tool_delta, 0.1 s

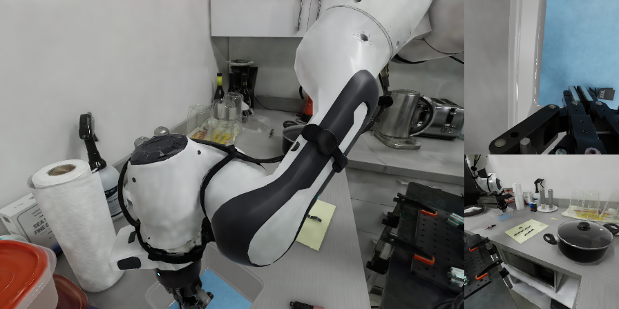R -83 457 241, 0 100 1, 82 0 -57, 6. Camera 495, 1 47 88, 100 -1 0

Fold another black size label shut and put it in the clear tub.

R497496497500499500494
